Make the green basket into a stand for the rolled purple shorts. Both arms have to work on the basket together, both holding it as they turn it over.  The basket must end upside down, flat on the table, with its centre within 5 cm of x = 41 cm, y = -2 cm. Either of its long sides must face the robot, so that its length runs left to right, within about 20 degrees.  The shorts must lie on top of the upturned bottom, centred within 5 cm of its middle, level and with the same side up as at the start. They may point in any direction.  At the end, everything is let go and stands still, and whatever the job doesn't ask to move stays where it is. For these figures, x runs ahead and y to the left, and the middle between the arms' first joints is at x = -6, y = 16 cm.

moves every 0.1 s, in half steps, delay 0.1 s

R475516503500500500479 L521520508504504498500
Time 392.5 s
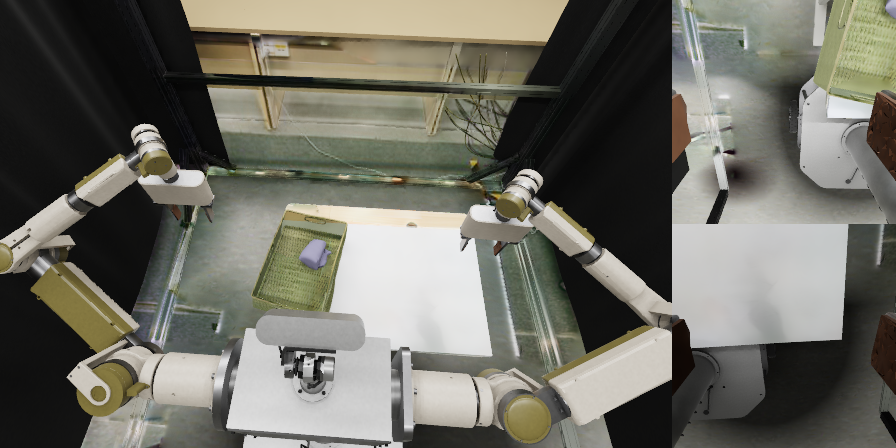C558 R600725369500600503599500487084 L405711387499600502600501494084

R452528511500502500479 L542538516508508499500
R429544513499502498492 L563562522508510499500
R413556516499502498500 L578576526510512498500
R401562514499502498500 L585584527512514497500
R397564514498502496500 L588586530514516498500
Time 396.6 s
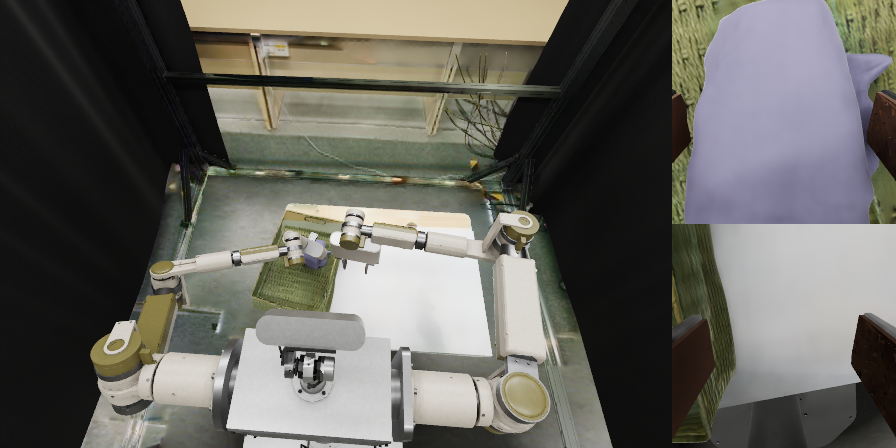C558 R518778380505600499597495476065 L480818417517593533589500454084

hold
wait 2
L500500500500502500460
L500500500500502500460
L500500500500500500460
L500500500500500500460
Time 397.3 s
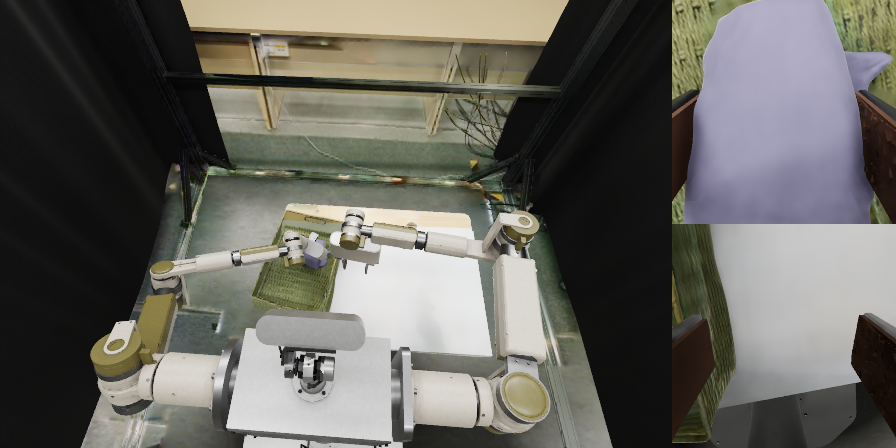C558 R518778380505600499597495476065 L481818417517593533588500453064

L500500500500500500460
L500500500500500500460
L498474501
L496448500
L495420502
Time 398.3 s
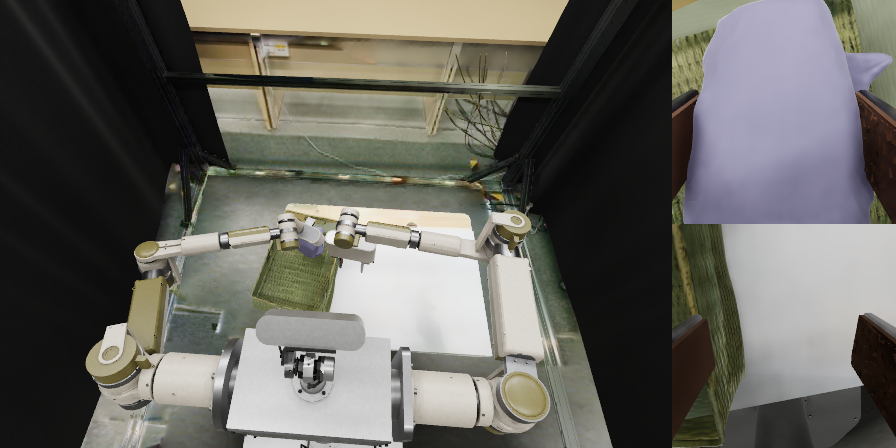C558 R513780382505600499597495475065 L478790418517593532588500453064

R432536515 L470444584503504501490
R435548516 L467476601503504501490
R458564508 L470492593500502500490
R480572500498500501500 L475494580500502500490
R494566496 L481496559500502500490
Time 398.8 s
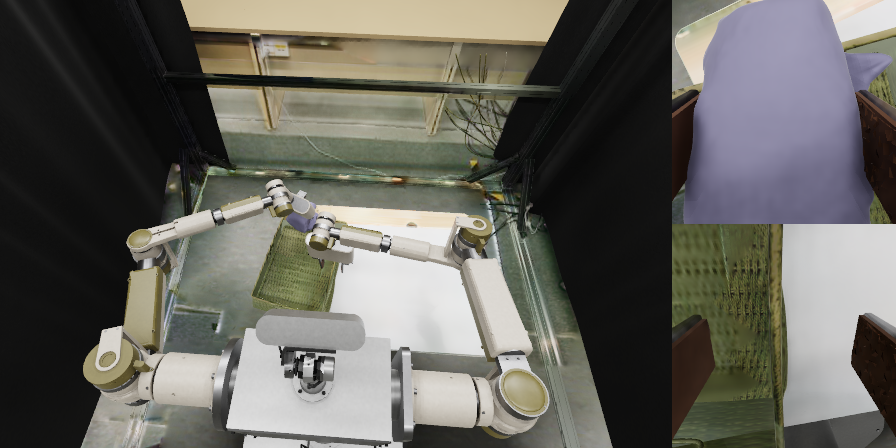C558 R498792386505600499597495476065 L471780439518593532586501450064

R498556496 L486498546
R498542496 L494498525
R499532498 L498500505
R499516498
R499504498
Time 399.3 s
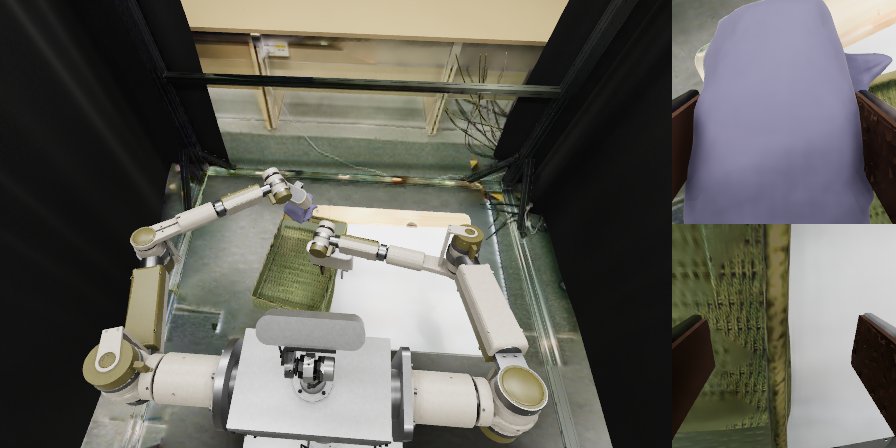C558 R498803386505600498597495475065 L468780447518593532586501449064

hold
hold
R500500500500500500460
R500500500500500500460
R500500500500500500460
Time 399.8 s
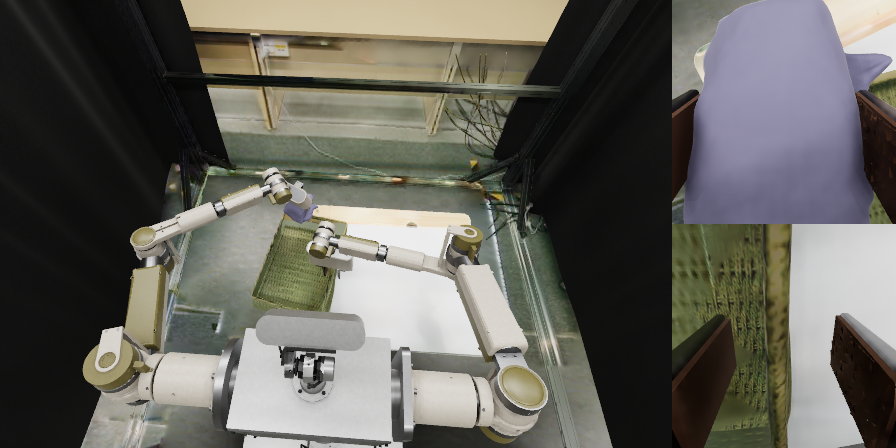C558 R498804386505600498597495475037 L468780447518593532586500449064

R500500500500500500471
R500500500500500500490
R500500500500500500493
R500500500500500500493
R500500500500500500493
R506492489500510500493
R512484477500520500493
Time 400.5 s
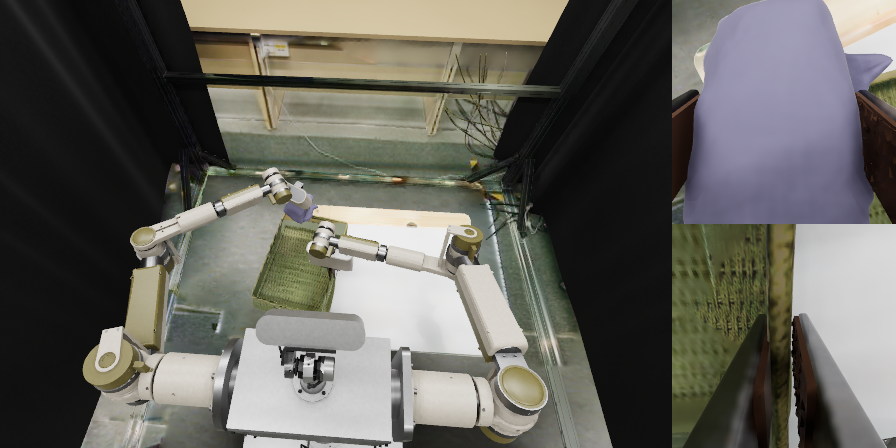C558 R498804385505600498596495474008 L468780447518593532586500449064

R519480465500528500493
R524478456500536500493
R525486449500542500493
R526494446500548500493
R524500447500550500493
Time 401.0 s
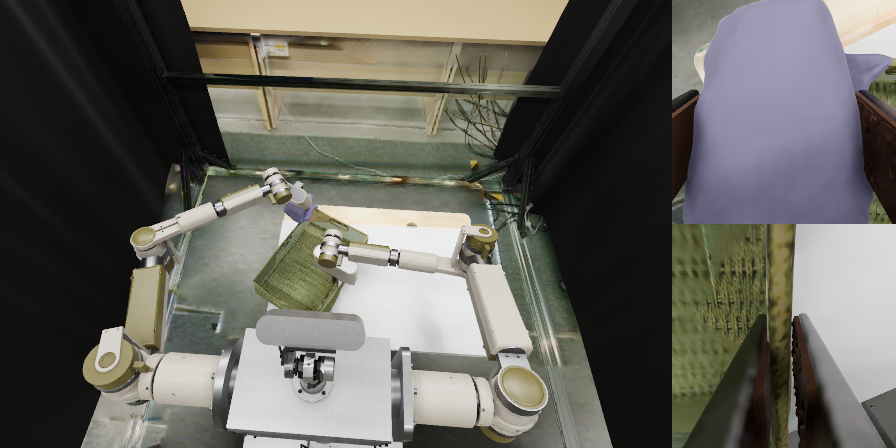C558 R503799374504600496582494443008 L468780447518593532586500449064

R521502449500550500493
R514500454500550500493 L502508504
R512500459500552500493 L501516506
R511500466500552500493 L501528513
R511500471500550500493 L502538514
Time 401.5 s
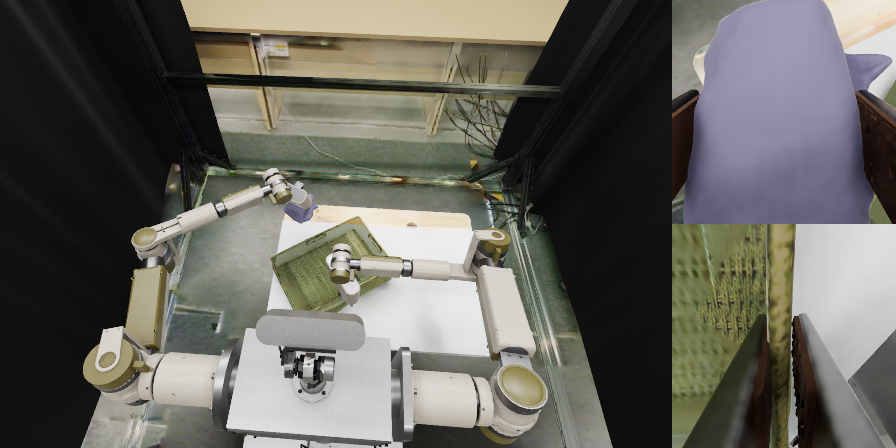C558 R507799362503600495545494411008 L468782448519593533586500449064

R507500477500550500493 L502552519
R507502481500550500493 L503560521
R508500488500550500493 L504566518
R508500494500550500493 L503568516497502499490
R512500501500552500493 L502568510
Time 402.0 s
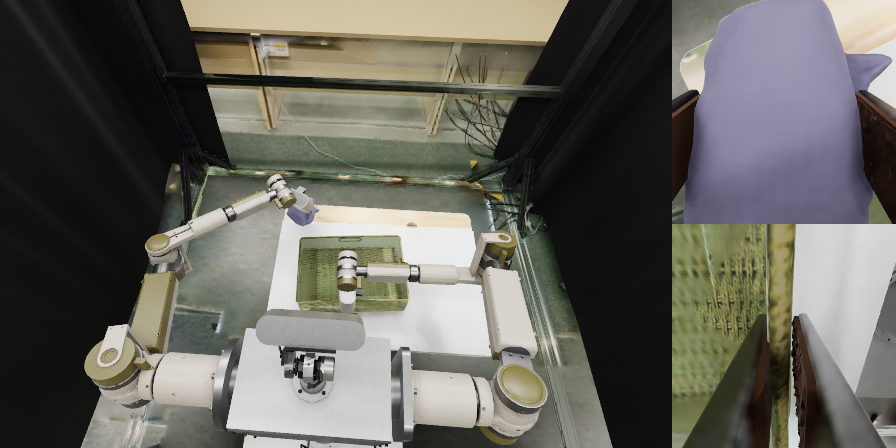C558 R509799357500600494498494400008 L469796453519593532586500449064

R513500505500552500493 L501568506
R513502509500546500493 L501566502
R512504512500540500493 L501562497
R512510512500534500493 L501550497
R511512510500528500493 L501542497
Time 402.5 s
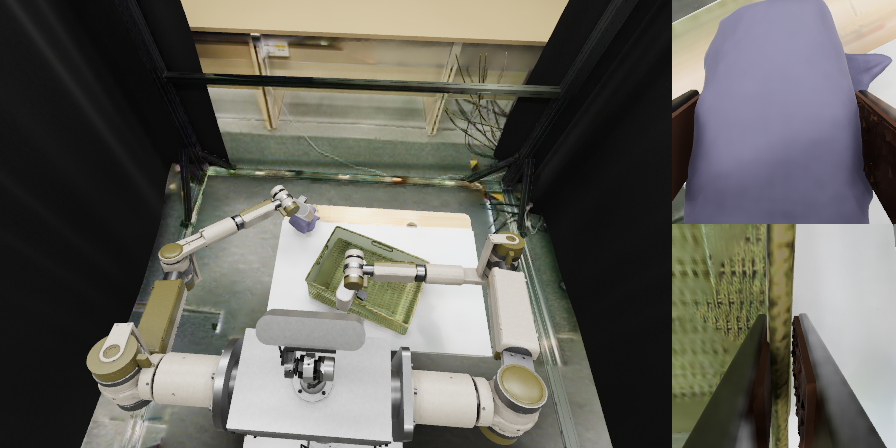C558 R512800359498600495456494411008 L469813454519593531586499449064

R507518506500516500493 L500530500
R503520503500506500493 L500520500
R502512499 L500510500
R502504499
hold
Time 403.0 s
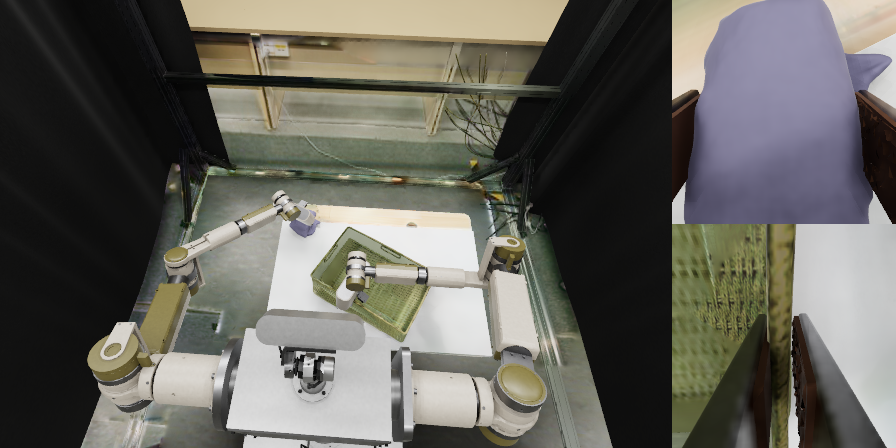C558 R513803360497600495447494416008 L469818454519593531586499449064

hold
hold
R500500500500500500540 L500500500500500500520
R500500500500500500540 L500500500500500500520
R500500500500500500540 L500500500500500500514
R500500500500500500538
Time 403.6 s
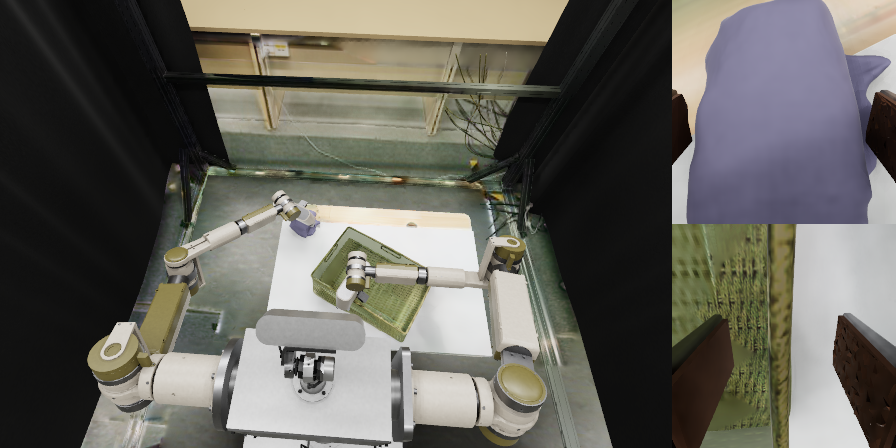C558 R513803360497600495447494416052 L469818454519593531586500449083

R500500500500500500526
R500500500500500500506
hold
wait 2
R500470500 L498476496
R500440500 L497454493
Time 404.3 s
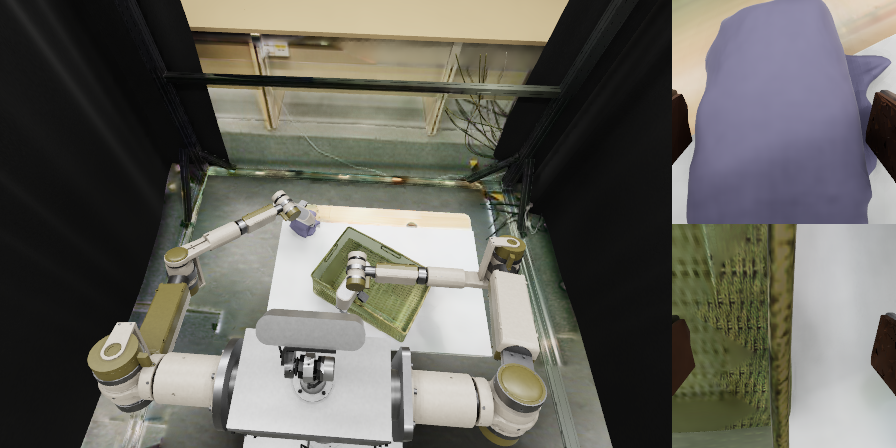C558 R513802360497600495447494416084 L469818454519593531586499448083

R516418515502498505500 L493430490
R535408528508496512500 L492416486
R571440555513494523500 L492422468506510493500
R600476575515490533500 L495436450509522485500
R620494575513492534500 L490470434510532478500
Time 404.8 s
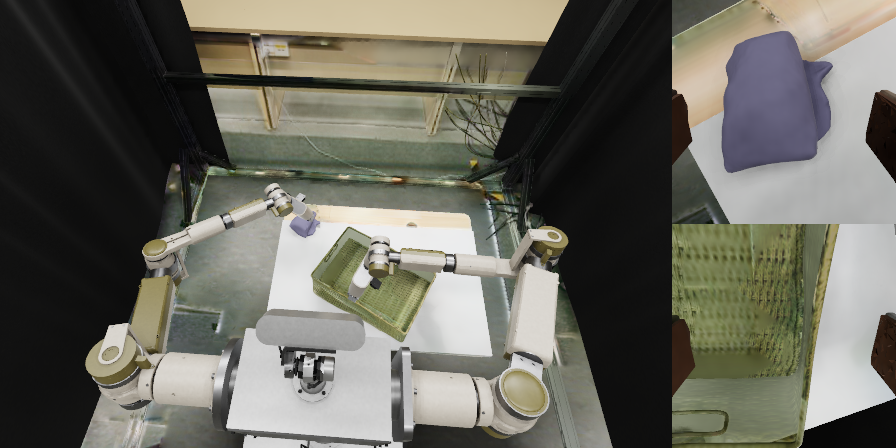C558 R522786368483599500453492412084 L469800448525591532582498443083

R623496567513492534500 L491494427511536475500
R629500542513492534500 L489508422511536475500
R636504519512494532500 L491506423513538475500
R639506507511494530500 L489506424511538475500
R640506502511494530500 L491506423511538475500
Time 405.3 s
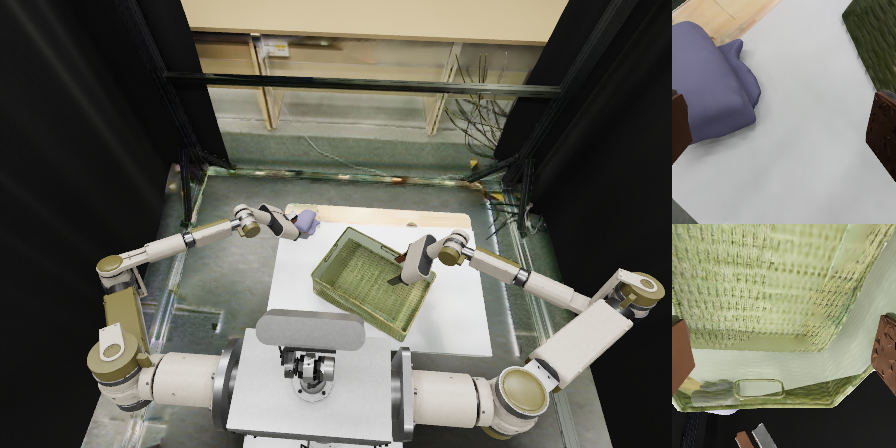C558 R553785379452588509466491406084 L469797428556578527555490417083

R640506502510496531500 L493506422510536474500
R638506503510496531500 L493506422510536474500
R636504504511494530500 L493504422511536475500
R635504502510494531500 L494504424510536474500
R603542504511492534500 L498518424508538474500
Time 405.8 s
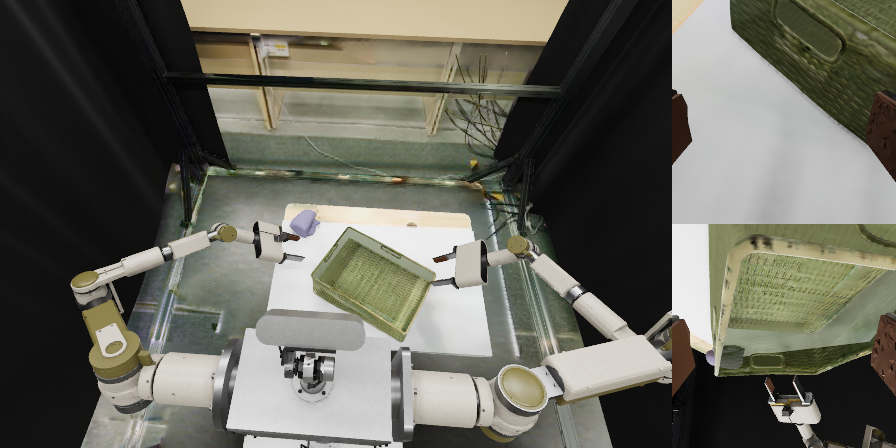C558 R587785380428569512478493403084 L469798407580559509518492402084

R571580505515490537500 L501530425508536474500
R530598499510492531500 L507542438508528479500
R504598498504496524500 L506552451504520485500
R489578496504494518500 L508546464502516490500
R493564499504496514500 L506536471503512492500
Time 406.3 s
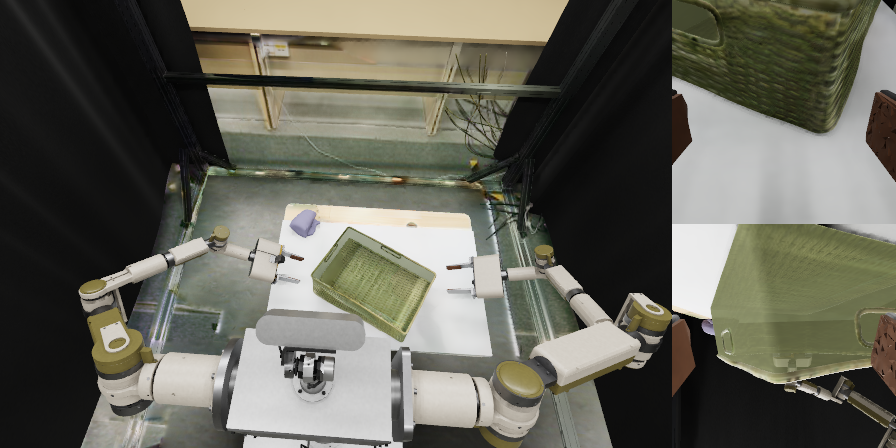C558 R600804380412545512486499401084 L469807390590543489489499401084

R496534502501498508500 L504518485502506495500
R497512499 L500506496
hold
hold
hold
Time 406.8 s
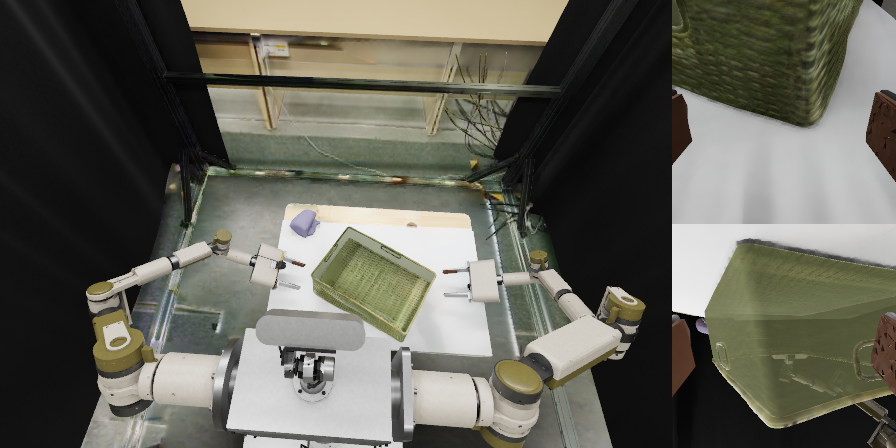C558 R599810380409541510488499401084 L470811387590540486485500401084

hold
R486502502 L514500498
R473502503 L527500497
R460500505 L540500495
R452500506 L547502492
R459500506 L542502492
R467500504 L536500492
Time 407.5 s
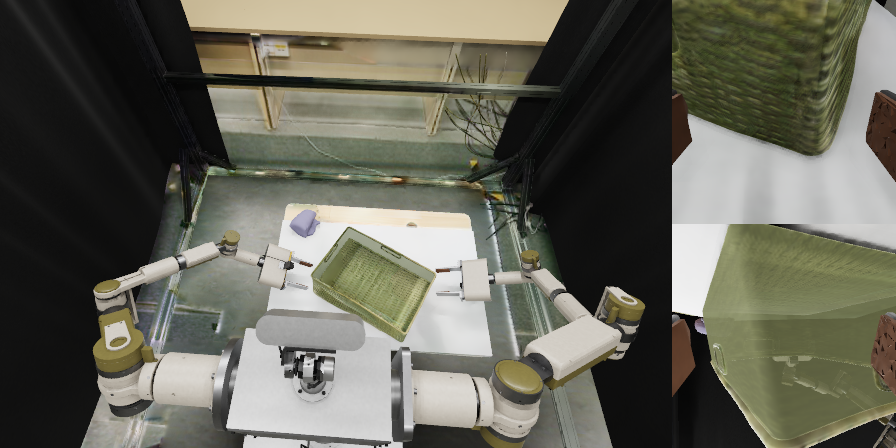C558 R592811381409541511487499401084 L478811387590540486485500401084

R475500503 L526500495499500503500
R481500502 L518500496
R492500501 L508500499
hold
hold
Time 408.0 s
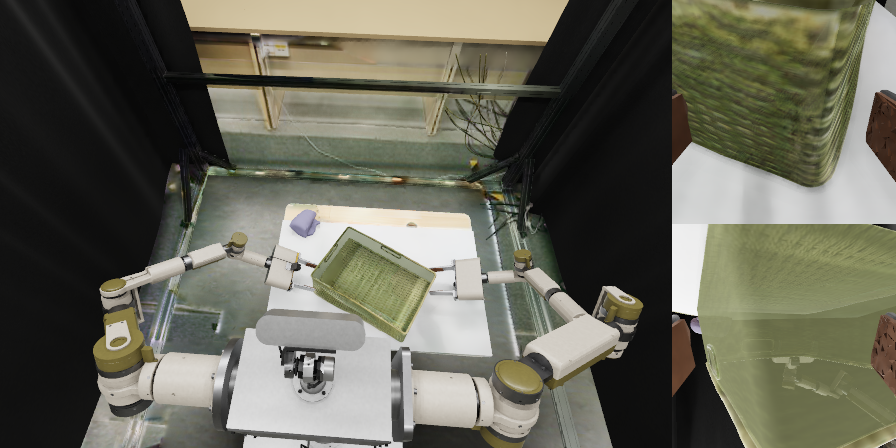C558 R587811382409541511487499401084 L483811386590541486485500401084

hold
R500500500502500499495 L500500500500500500495
R500500500502500499495 L500500500500500500495
R499500498500498500493 L500500500500500500493
R500500500500500500493 L500500500500500500493
R500500500500500500493 L500500500500500500493
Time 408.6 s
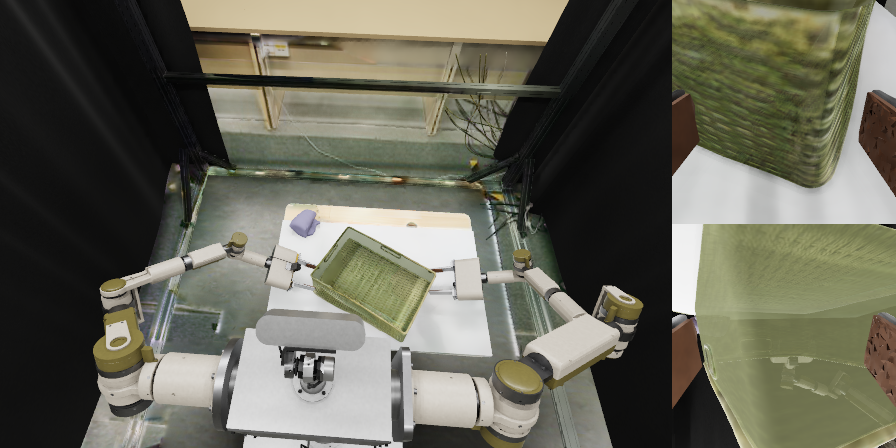C558 R586811382409541511488499401076 L483811386590541486485500401075

R500500500500500500493 L500500500500500500493
R501500502500500500493 L500500500500500500493
R500500500500500500493 L500500500500500500493
R500500500500500500493 L500500500500500500493
R500500500500500500493 L500500500500500500493
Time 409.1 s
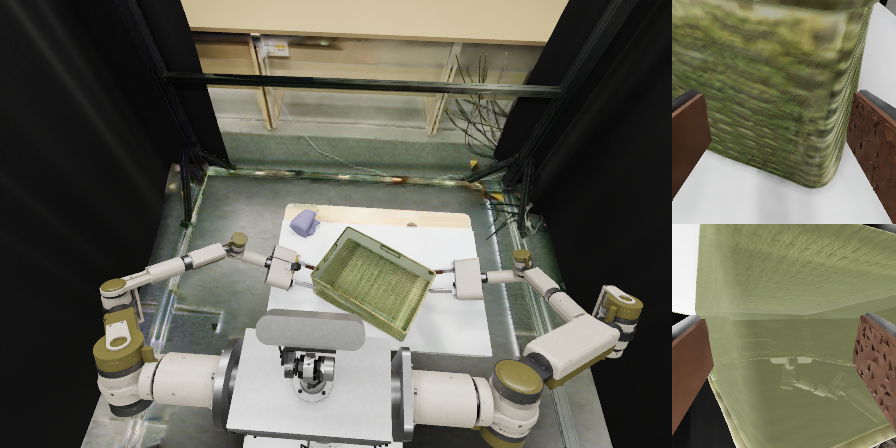C558 R586811382409541511488499401065 L483811386590541486485500401064

R500500500500500500493 L500500500500500500493
R500500500500500500493 L500500500500500500493
R500500500500500500493 L500500500500500500493
R500500500500500500493 L500500500500500500493
R500500500500500500493 L500500500500500500493
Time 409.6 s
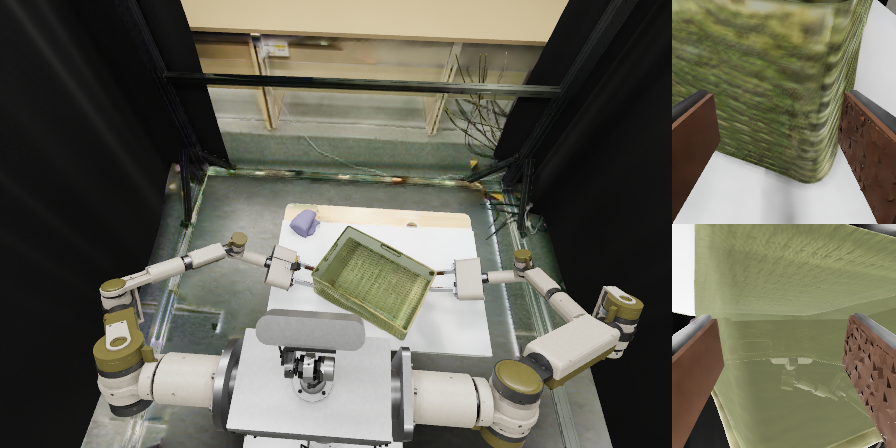C558 R587811382410541511488500401056 L483812386590542486485499401056

R500500500500500500493 L500500500500500500493
R499500498500500500493 L500500500500500500493
R497500499500500500495 L500500500502500499495
R498500501500500500493 L502500499502500499493
R500500500500500500495 L502500499500500500506
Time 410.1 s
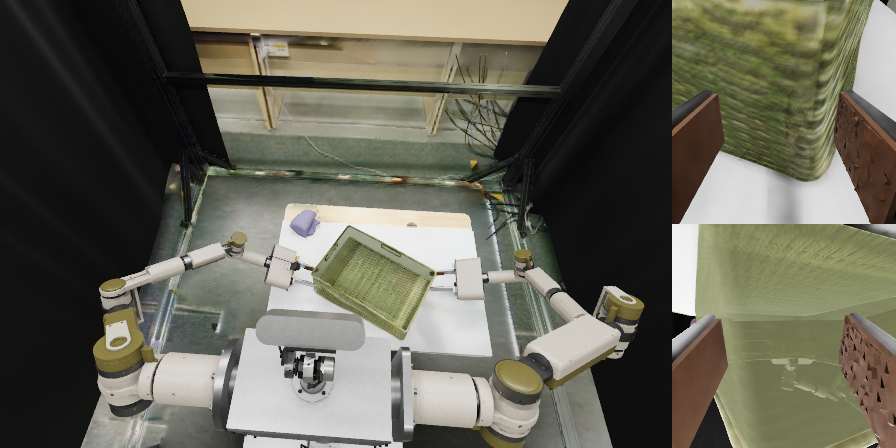C558 R587811382410541511488500401052 L483812386590542487486500401052

R498498501498500501495
R497482499498500501506 L502482499
R497466499 L501466497
R501452497494500501500 L500450496494502501500
R500446496487500501500 L499440494487502501500
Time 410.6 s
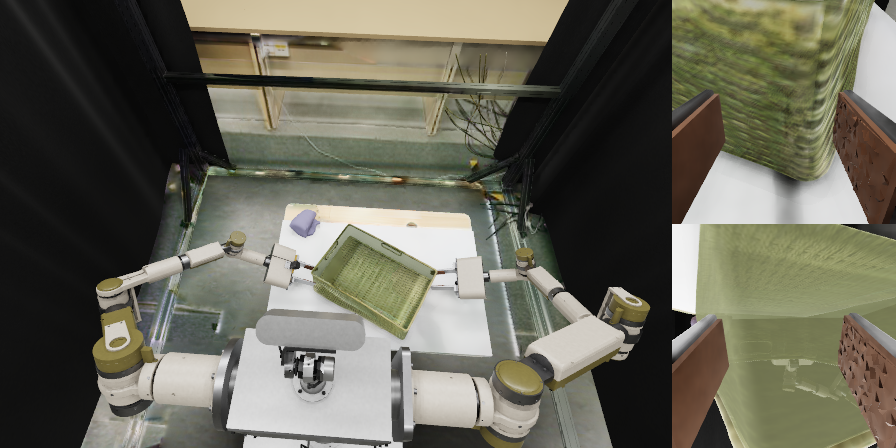C558 R587807382410542511488499401052 L483807386590542486486498401051

R501442488474500505500 L500430491475500503500
R502440481462500508500 L503424488463500506500
R502444479459502507500 L504422489461502507500
R499446478459502507500 L502422490459502507500
R500454476458502510500 L504424494458502510500
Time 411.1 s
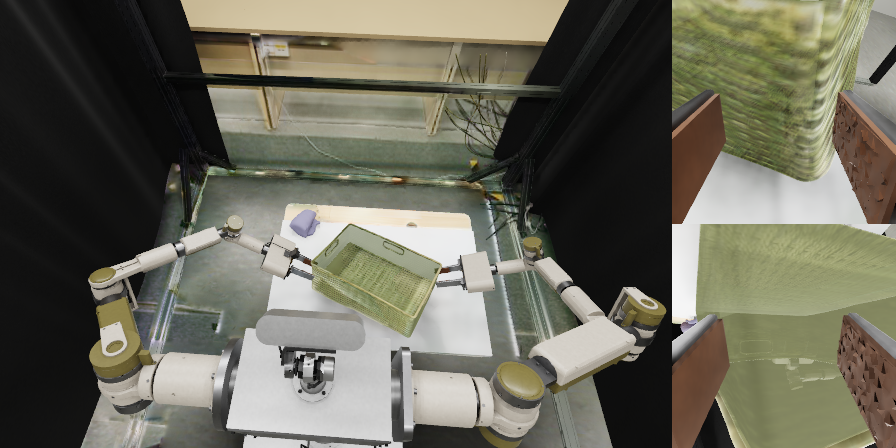C558 R588792377408538499488468406051 L483789383588540473486468406051

R500462476459502512500 L505426498459504512500
R499474474461504516500 L506430499461502511500
R498480470461506520500 L509434500461500511500
R495492469460506523500 L509440500459498512500
R495500469461506525500 L511444504459496512506
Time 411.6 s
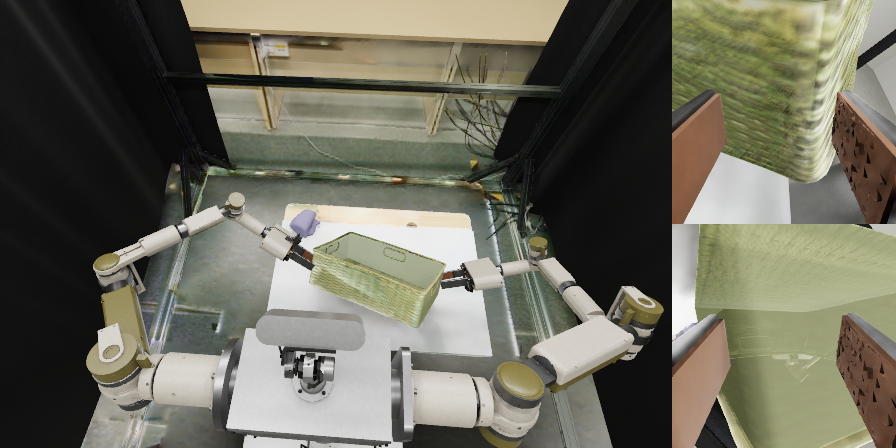C558 R587784370403522491492434425050 L484770381583535457490433426050

R493508470460508527500 L511450506459492512500
R491512471460510527506 L514456507461490511500
R489514472460510527500 L512464508462486513500
R489514470458510528500 L515466509464484512500
R488512473459510525500 L515468509464482512506
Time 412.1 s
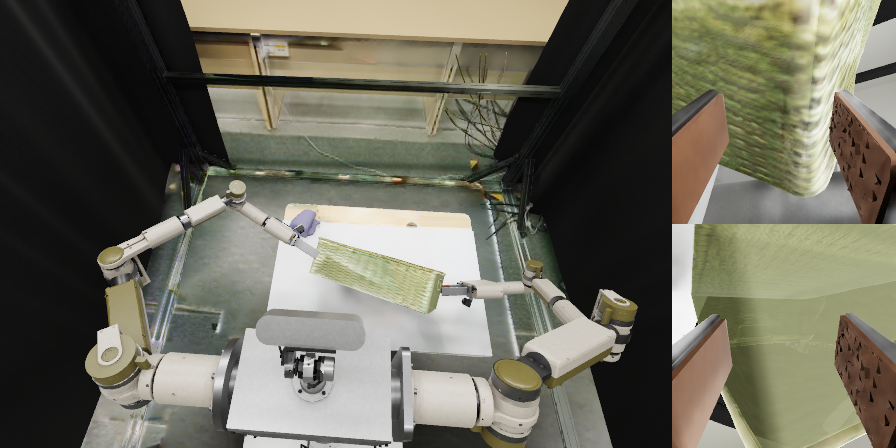C558 R586786363400495497506411455048 L487759383584528454506410456048

R488510475459510525500 L514470511464480512500
R489506476458512524500 L514474511464476512500
R488504479457512522506 L514476511466476513500
R493500479454510521500 L508484512466474513500
R494500481455510518500 L507490515466472513500
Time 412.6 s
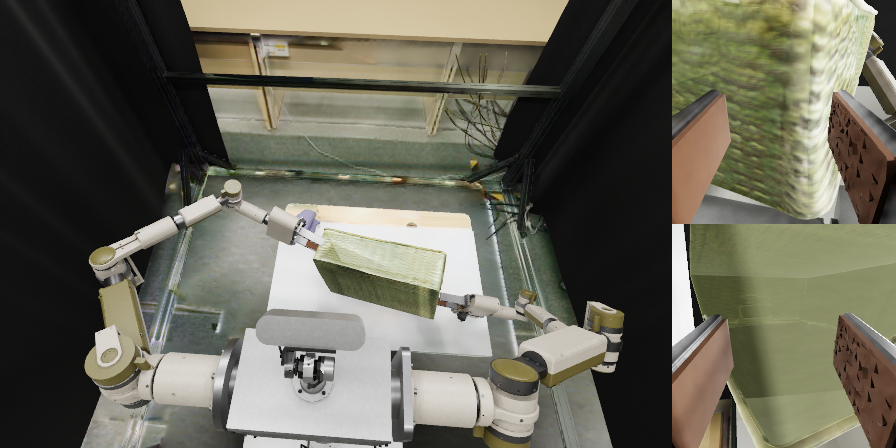C558 R583788357404475514524403490047 L490751387590524464523403492046

R497500484454510514500 L505504515467472515506
R500502485452510511500 L503514516467472515500
R503504488453510508500 L501526517469472514500
R504504489452508506506 L502534519466472513500
R506504493451506503500 L502540519465474514500
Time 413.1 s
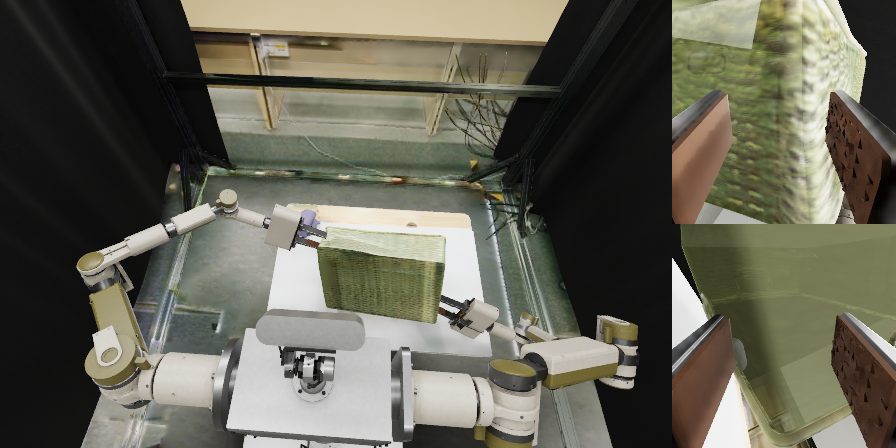C558 R583789354409476534535411529045 L492755393594528482533410529044

R506502495452506500500 L500546520464474517506
R508494499453506497500 L499548518464476517500
R510490502452506496500 L499550518465478514500
R511488506451504494500 L501554517463482515500
R510488508453502493500 L501558517461484516500
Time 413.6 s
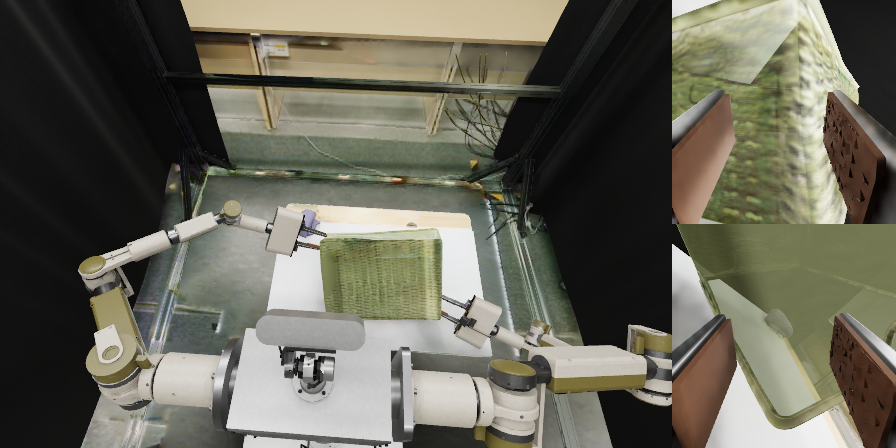C558 R585789354412497547536432564043 L491767399592538493533432565042

R508494514455502494500 L503560521463486515506
R507502516456502496506 L505562520461488516500
R505510515458502499500 L506560519464492517500
R503516516463500501500 L508558518468494517500
R503522516469500503500 L509552516472496515500
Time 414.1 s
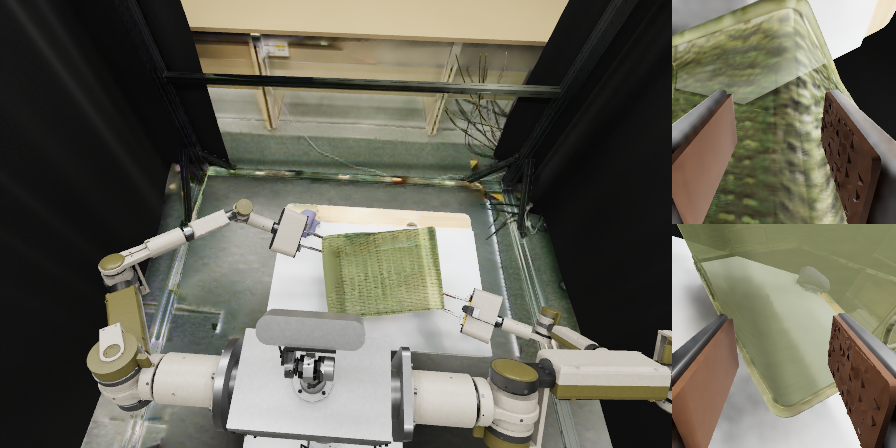C558 R587791357413520545536465586042 L491783405587548488532464587039

R500524515473500503500 L508546514473498512506
R500524513476500504500 L508540512476500511500
R500524513478500505500 L508538512478500510500
R499524512480500505500 L509536511480500509500
R499522512481500506500 L509534509480500509500
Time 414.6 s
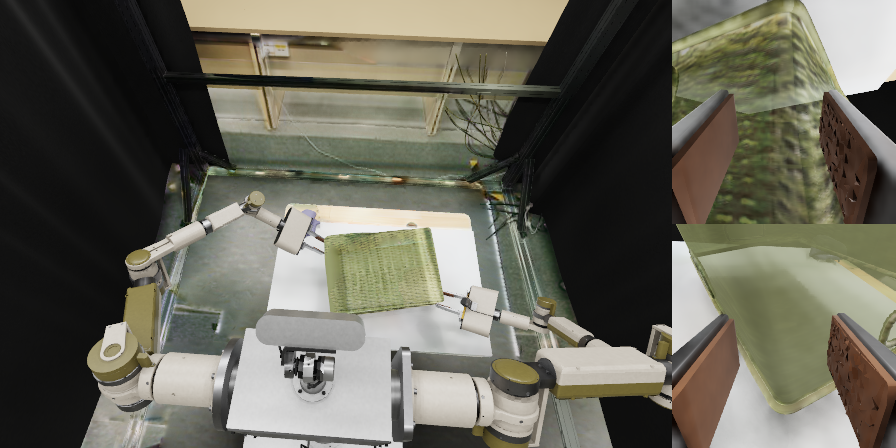C558 R588798361412527540538488592041 L492795409581554478534488593038

R500524509485498505506 L508534507483500506500
R499528507486498504500 L507534506486500504500
R498530505493500503500 L505534502493498503500
R496532502 L506532499
R497526499 L505526496499500498506
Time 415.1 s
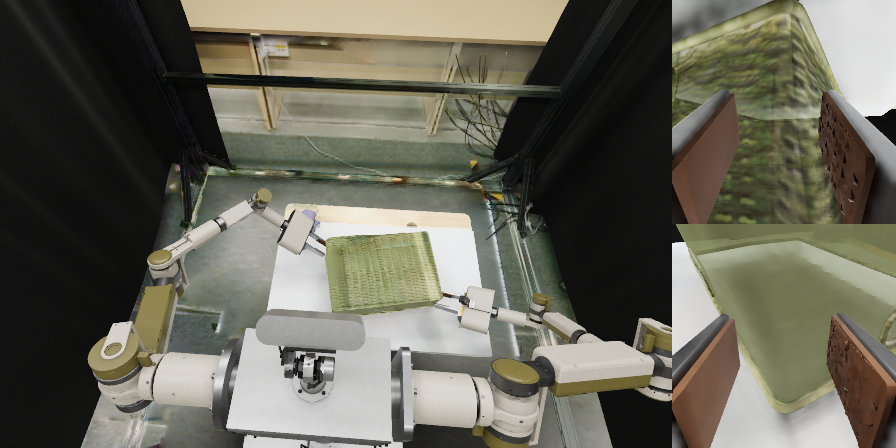C558 R588805363411528536538500592041 L492805411579555472533500594037

R497520499 L504518498
R496510500 L504508498
R496500500 L504502498
hold
L503498497
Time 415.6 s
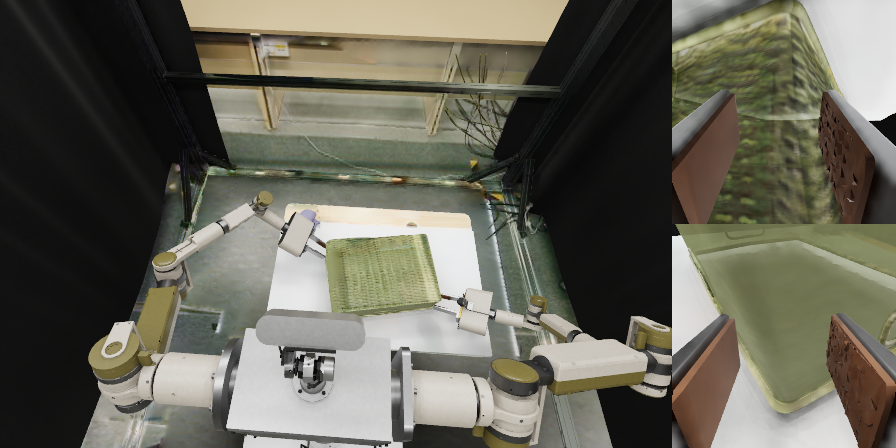C558 R588809362411528536538500592041 L492808411579555472533500594037

L503498497
L503498497
hold
hold
R497508499500500500514 L504510498500500500514
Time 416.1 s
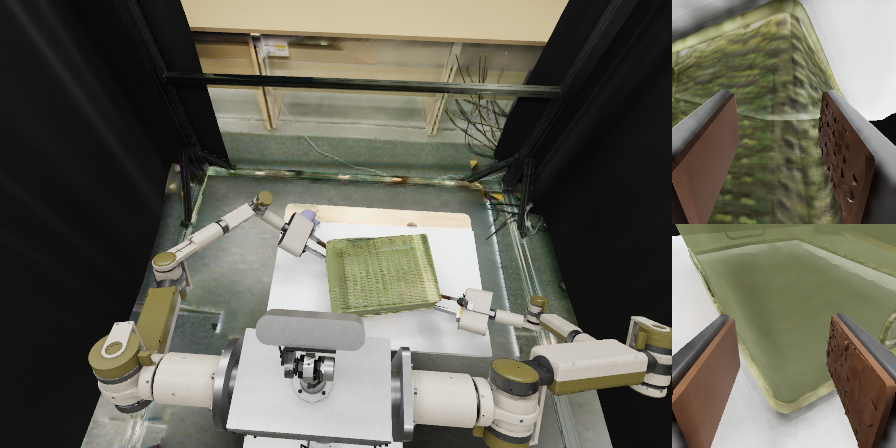C558 R588809362411528536538500592041 L492808411579555472533500594037

R499518498 L502518499500500500505
R508512494501498502495 L490508502
R519500489503498501490 L476498506
R534492489 L455488518503504503500
R544486486 L442482527509510505500
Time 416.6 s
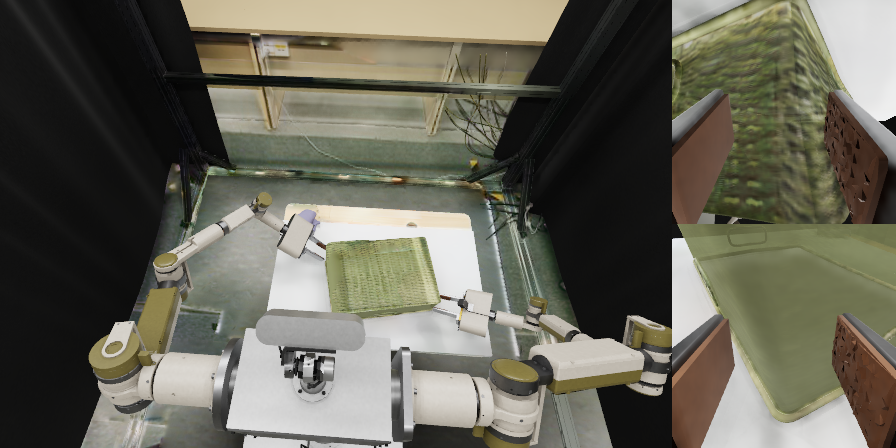C558 R589810361410526535537500593046 L490809410579554471535500594043

R544466495 L455472536526526510500
R536448506 L472466539542538514500
R525438513 L483458541545542517500
R520436515 L481460540545544517500
R516442515 L483460541545546517500
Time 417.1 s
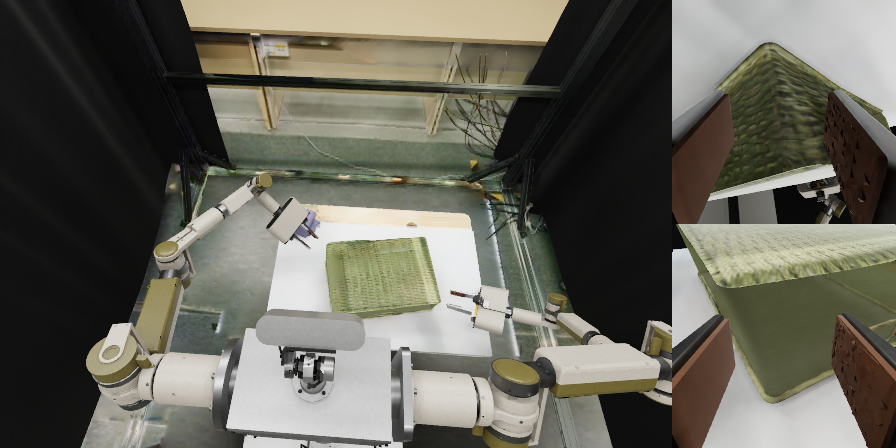C558 R598799362411527536537500593045 L480802419562572469562480576042

R514450516 L482460539545544517500
R509462511 L483468541545544517500
R508470507 L480478542545544517500
R504484505 L482494543545544517500
R503494501 L482506543545544517500
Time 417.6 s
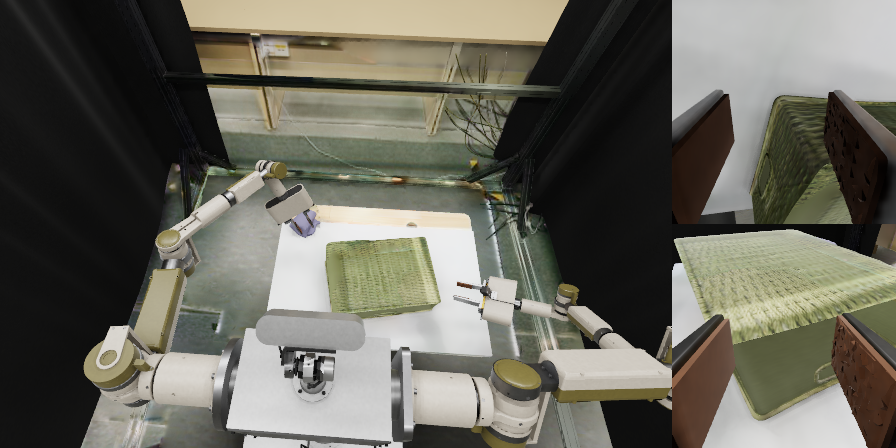C558 R601788364411527536537500593045 L474795430538591483590469531042

L484510542545544517500
L484510542545544517500
L482510543546544519500
L482510543545544517500
L484510538540540515500
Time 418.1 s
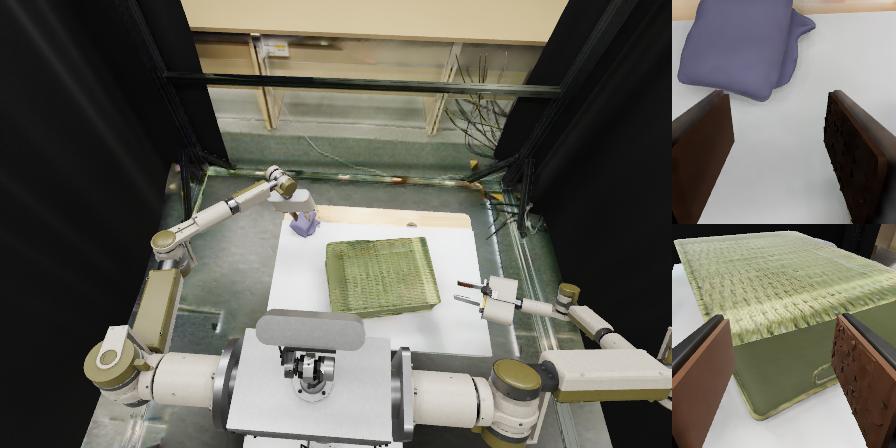C558 R601788364411527536537500593045 L470797442521597512596482479042

L484510532534534513500
L487508525527528512500
L489506520522522510500
L496504511511510504500
L496502502
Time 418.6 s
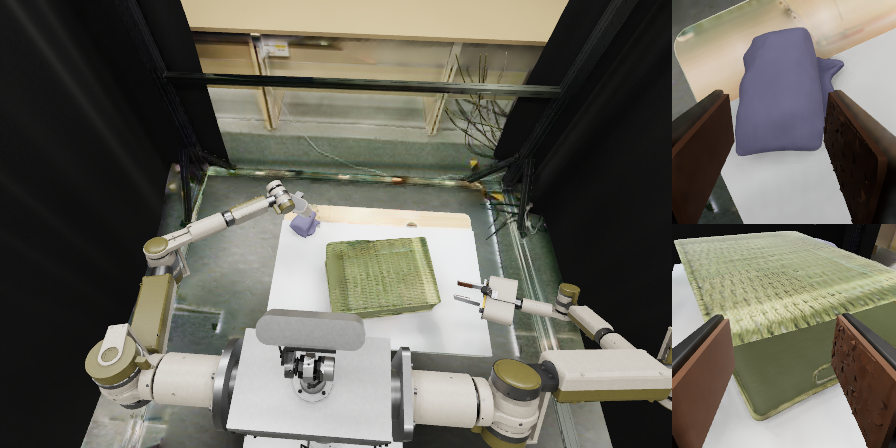C558 R601788364411527536537500593045 L467798450517593533588501452042

hold
hold
hold
R500500500500500500539 L501508502500502500540
R501500502500500500539 L502514504500502500540
R500500500500500500519 L502524505500502500521
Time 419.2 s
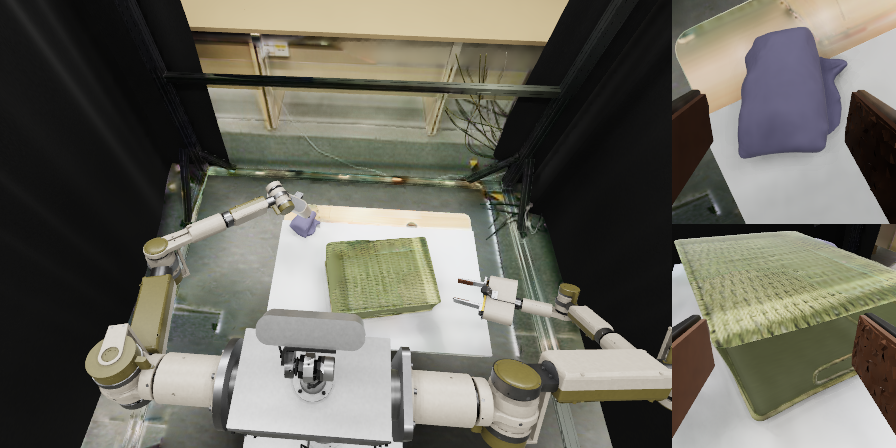C558 R601788364411527536537500593075 L466799450517593533587501451072

L503532507500504500500
L504544509500504500500
L507552510499504498500
L506554508
L505552506500502500500
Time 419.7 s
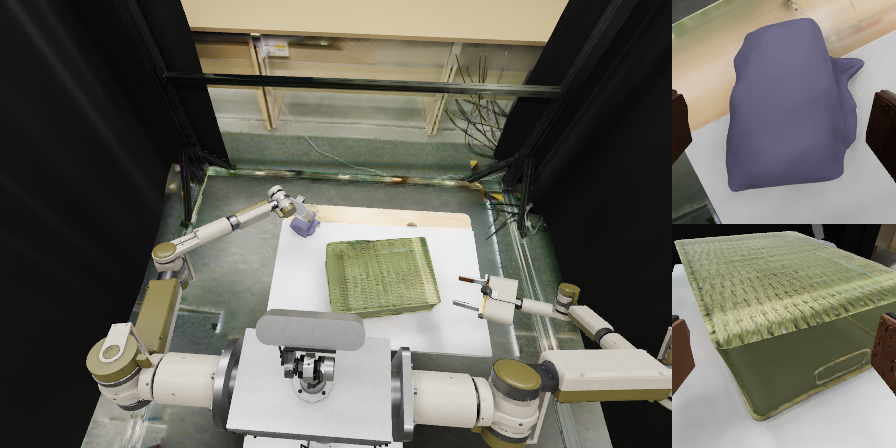C558 R601788364411527536537500593084 L467810453519593532586500448083

L504544505
L504536505
L503526503
L503520501
L503510501
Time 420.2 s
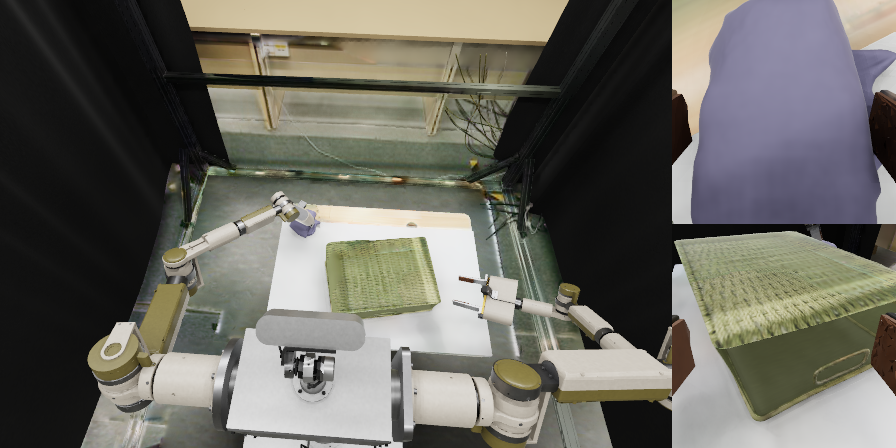C558 R601788364411527536537500593084 L468819454519593532585500448083

hold
hold
hold
hold
L500500500500500500460
L500500500500500500460
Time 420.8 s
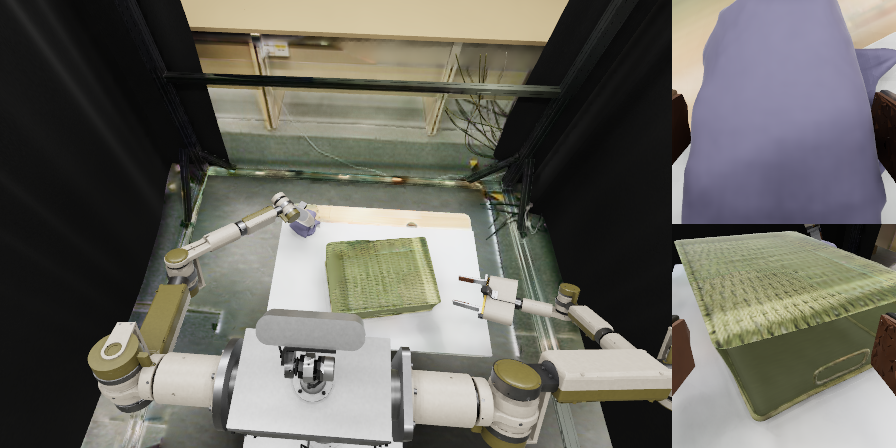C558 R601788364411527536537500593084 L469820454519593532585500448075

L500500500500500500460
L500500500500500500460
L498500501500500500460
L499474498
L499450494
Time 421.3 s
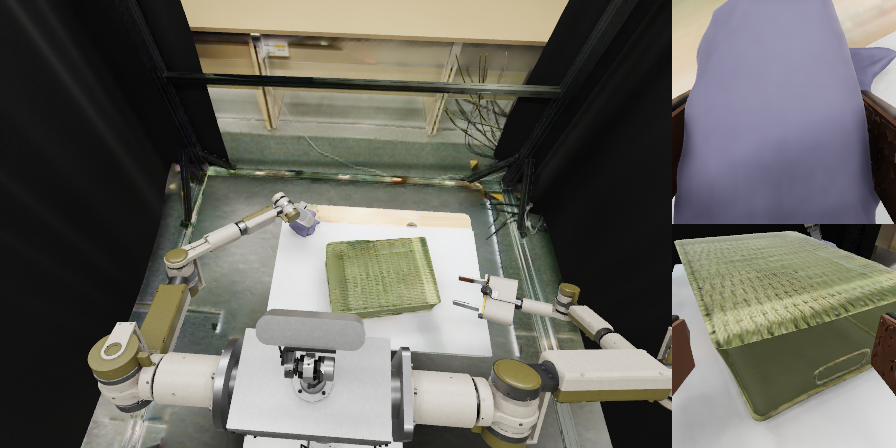C558 R601788364411527536537500593084 L469820454519593531585500448065

L499420494
L497400493
L499380494
L499370492
L529394467502506499490
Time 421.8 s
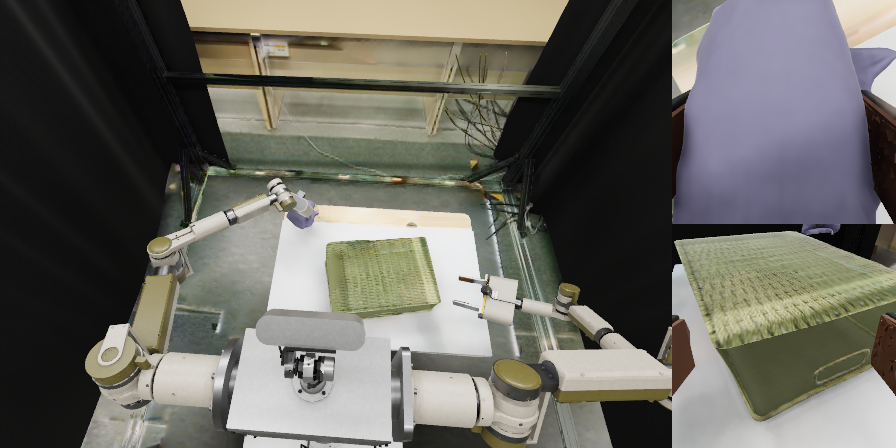C558 R601788364411527536537500593084 L469796451519593531585500447065

L560422444502510499490
L586460424500514500490
L596486417500514500490
L603496412500516500490
L603498412500516500490
